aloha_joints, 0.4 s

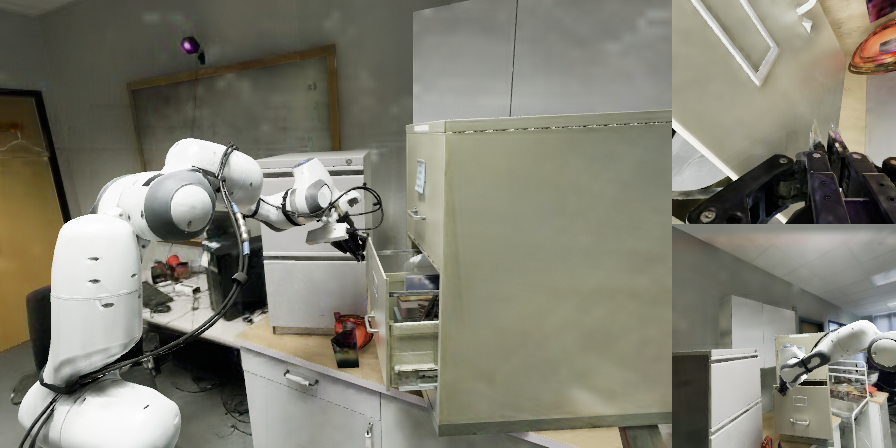R joints 12 11 -13 -101 -17 137 7, 724 -41 386, 44 -23 -87, 1 97 -25, 10. Camera -177 -554 752, 81 53 -24, 54 -84 -5
[0.212, 0.198, -0.231, -1.760, -0.292, 2.397, 0.118, 0.11]

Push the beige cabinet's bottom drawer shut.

[0.175, 0.246, -0.233, -1.714, -0.261, 2.435, 0.040, 0.12]
